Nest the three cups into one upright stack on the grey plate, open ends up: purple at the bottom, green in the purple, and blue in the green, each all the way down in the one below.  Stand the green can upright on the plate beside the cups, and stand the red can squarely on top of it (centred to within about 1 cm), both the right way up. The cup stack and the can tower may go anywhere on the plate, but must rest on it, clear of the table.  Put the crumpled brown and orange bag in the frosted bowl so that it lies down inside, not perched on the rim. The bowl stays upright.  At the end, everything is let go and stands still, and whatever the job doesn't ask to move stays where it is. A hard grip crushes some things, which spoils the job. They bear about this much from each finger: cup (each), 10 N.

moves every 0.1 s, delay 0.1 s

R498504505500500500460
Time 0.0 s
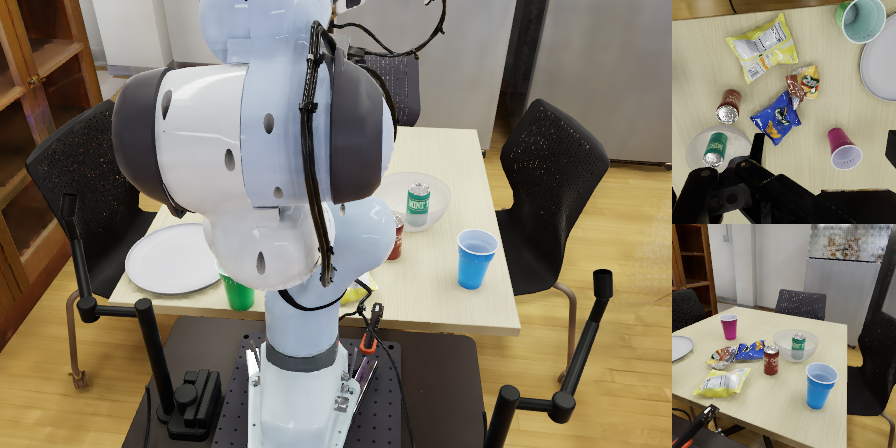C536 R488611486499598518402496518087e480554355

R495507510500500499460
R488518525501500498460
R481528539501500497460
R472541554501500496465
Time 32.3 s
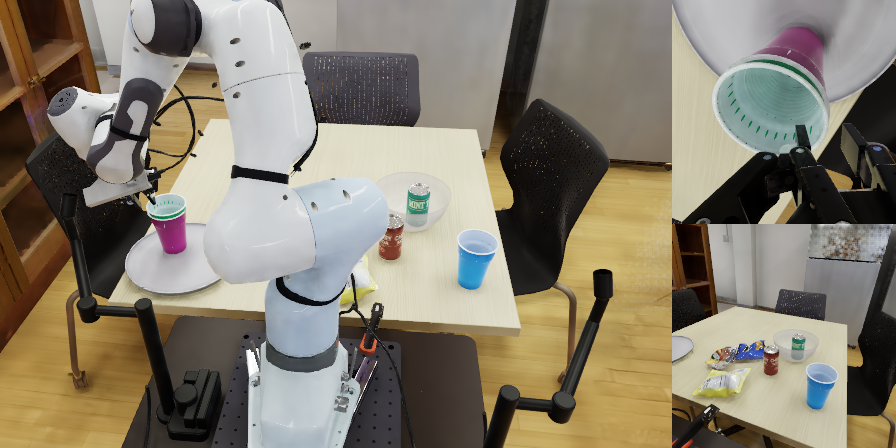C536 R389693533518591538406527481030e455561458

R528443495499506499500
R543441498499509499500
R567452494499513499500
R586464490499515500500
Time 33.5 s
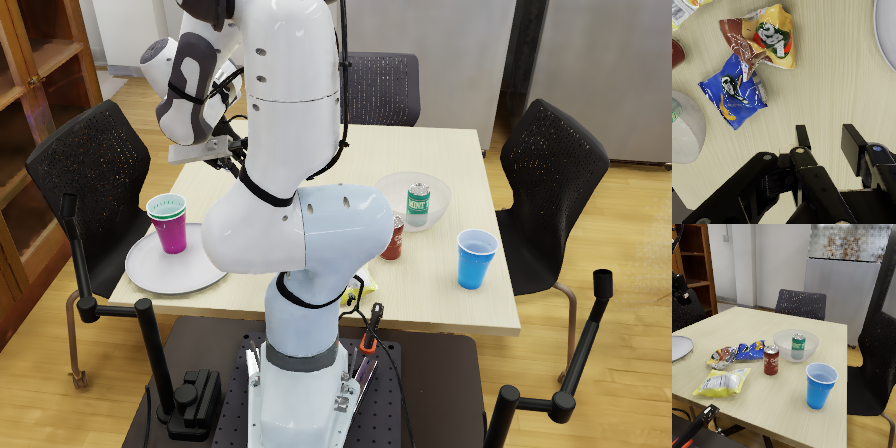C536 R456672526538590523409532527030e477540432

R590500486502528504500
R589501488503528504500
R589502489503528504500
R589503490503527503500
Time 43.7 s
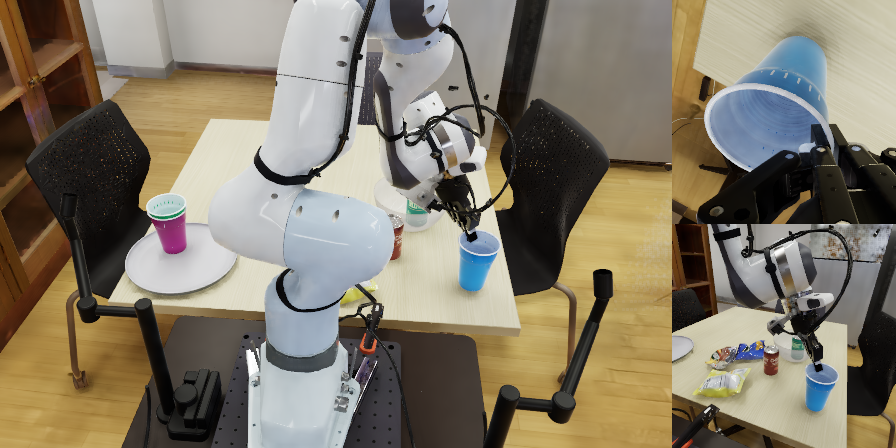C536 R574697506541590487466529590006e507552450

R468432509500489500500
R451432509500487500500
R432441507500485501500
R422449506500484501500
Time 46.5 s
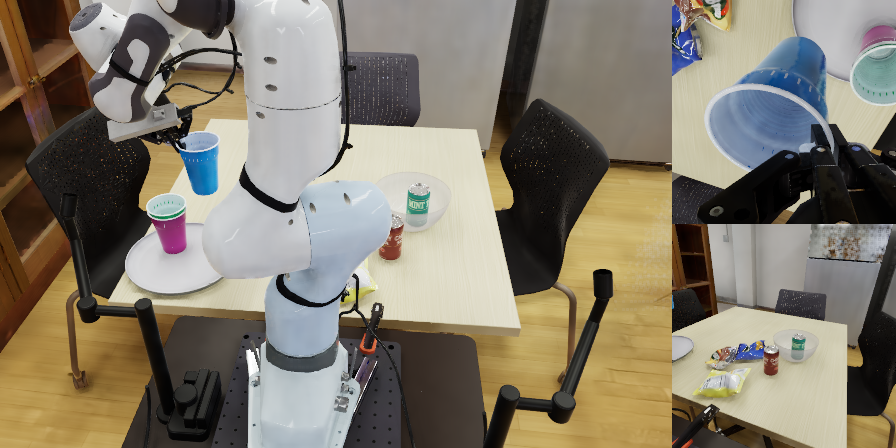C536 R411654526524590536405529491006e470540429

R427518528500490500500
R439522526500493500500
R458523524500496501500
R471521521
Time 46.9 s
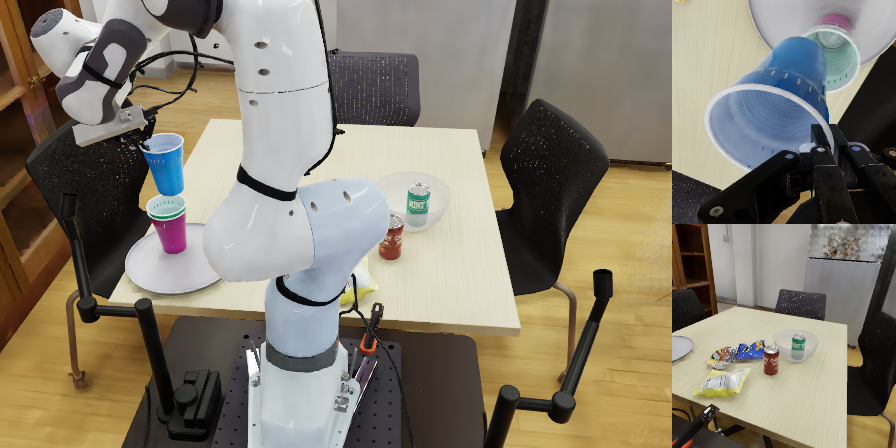C536 R394658529521591537406529481006e464545439

R482514519
R487507517
R489502515503501501500
R490500514503501501500
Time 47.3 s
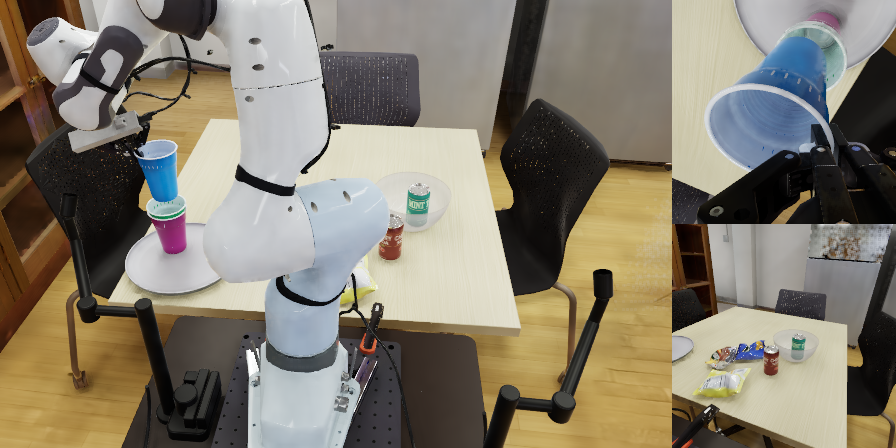C536 R391662531520591536406529480006e462548443

R492501511
R494503507
R497503503
R499502500
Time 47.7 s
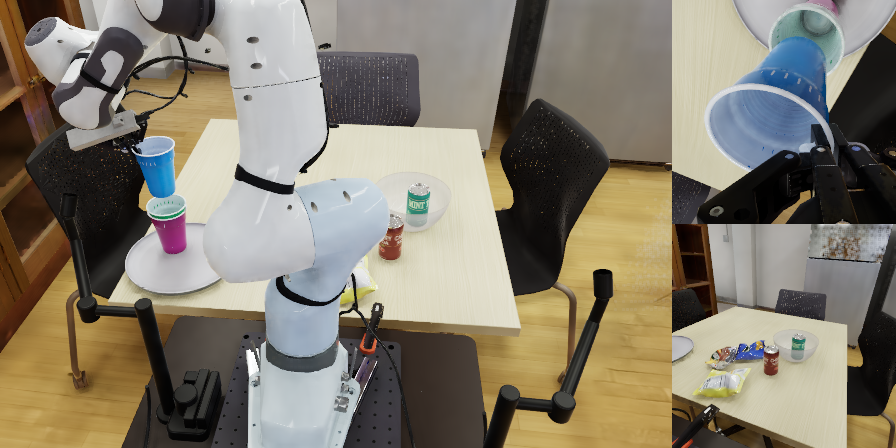C536 R389662534520590538406529482006e461549445

hold
R501499499
R502498499
R502498499
R502498499
R502498499
R502498499
R502498499
R502498499
R502499499
R502499499
R502499499
R502499499
R502500499
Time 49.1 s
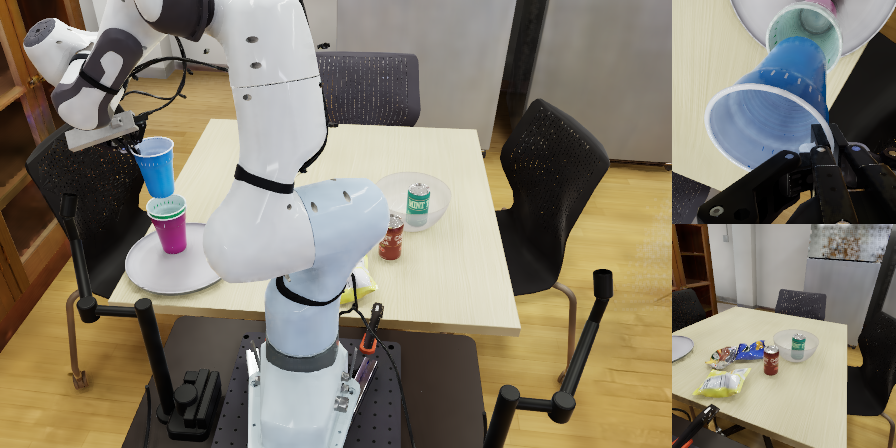C536 R389662534520590538406529482006e461549446

R502500499
R501501498
R501501498
hold
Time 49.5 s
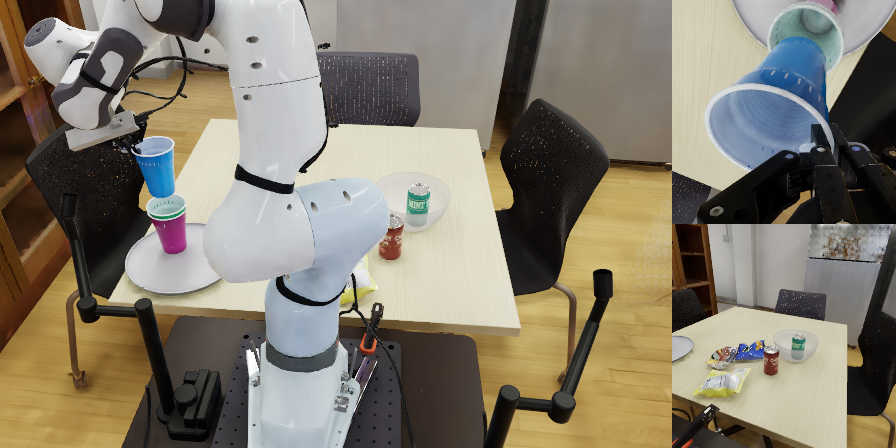C536 R389662534520590538406529482006e461549446

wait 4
R498504503
R497508506
R496520507
R496532508500500502500
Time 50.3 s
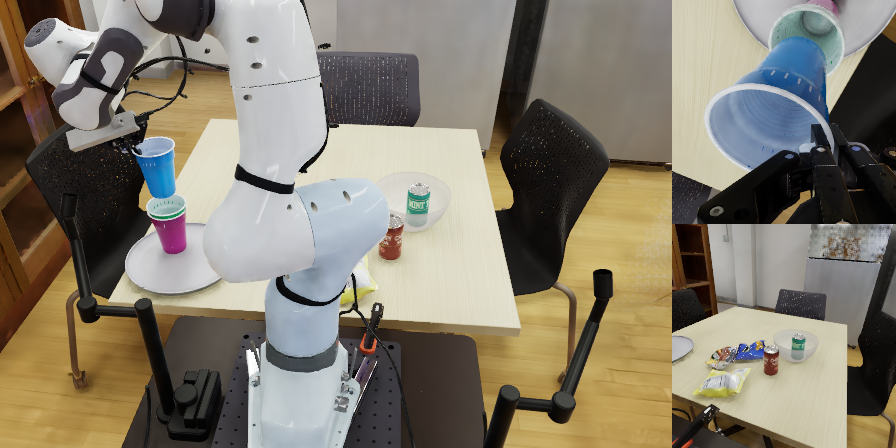C536 R390662534521590538406529482006e461550446

R495546508
R495556507501500503500
R494558507501500503500
R493556505
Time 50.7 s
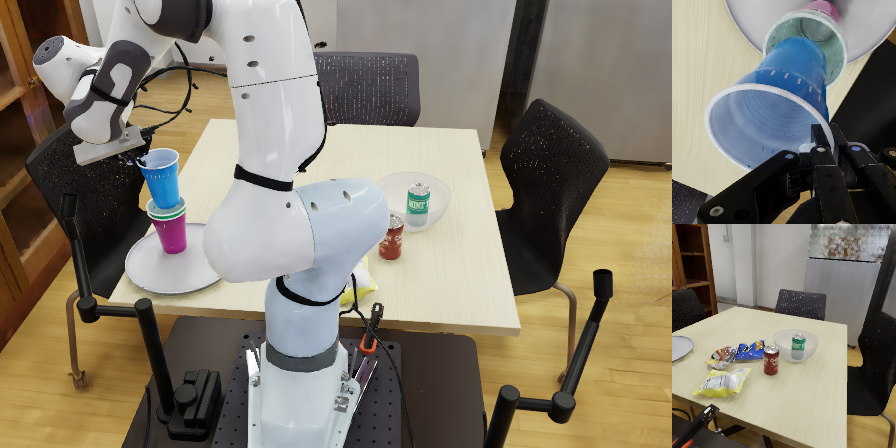C536 R391674535520590538406529481006e459553450

R492549504
R491542503
R491534504
R491528505
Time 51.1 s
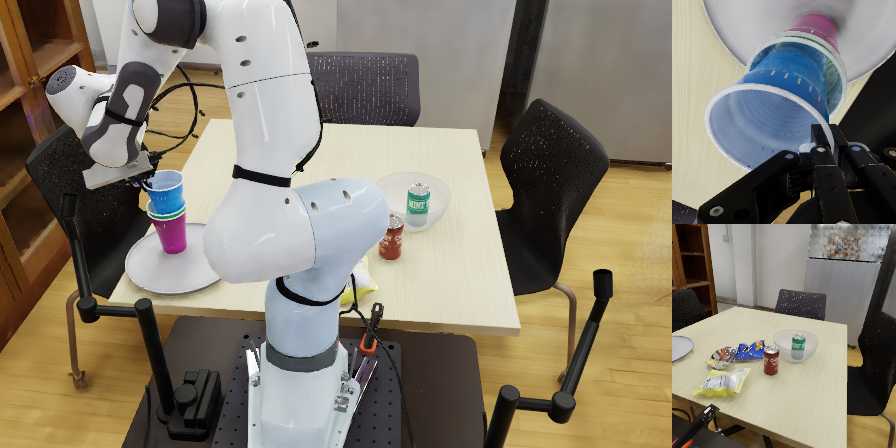C536 R391686534519591538406528481006e457557455

R493522503
R495517502
R495513502
R495510502
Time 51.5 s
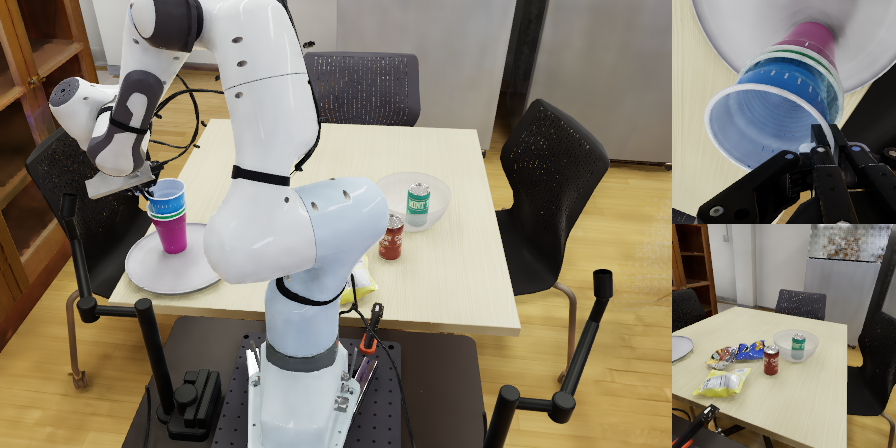C536 R392690534519591538406528481006e456559456

R495509503
R495509503
R495508503
R495508502
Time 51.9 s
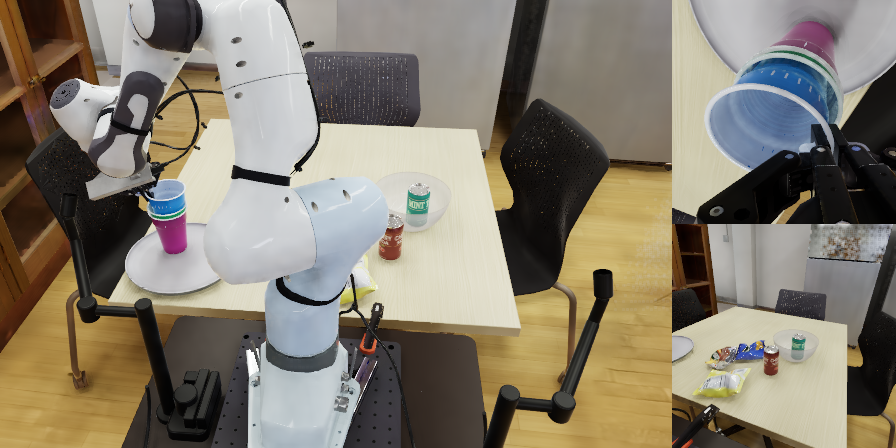C536 R391690534519590539406527482006e455559456

R495506502500500501524
R496503503500500500524
R497500504500500500521
R498499504500500500512
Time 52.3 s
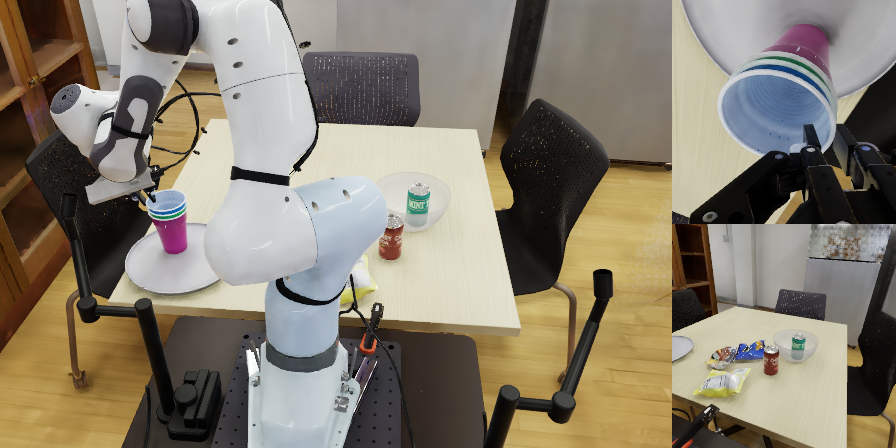C536 R390692534518590539405527482027e454560457

R499499502
hold
hold
hold
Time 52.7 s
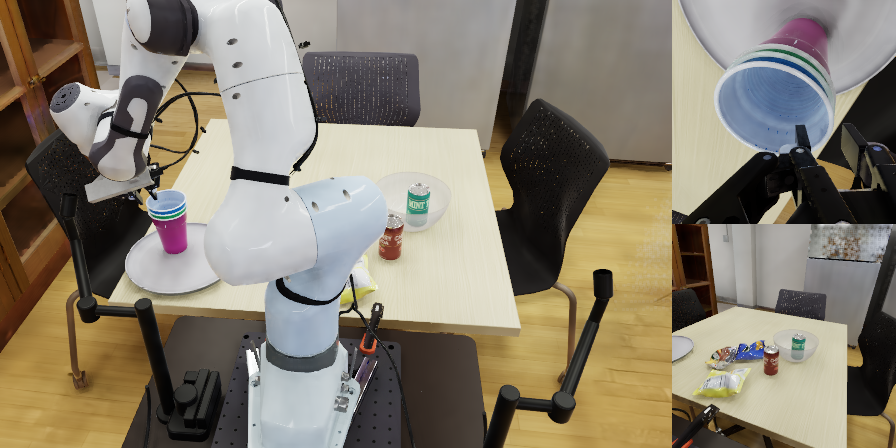C536 R390692534518590539405526482030e454560456

hold
R503493496
R506485493
R509467493500501500500
R512449492
R528439497498503500540
R545437502496504500540
R572450505495505501540
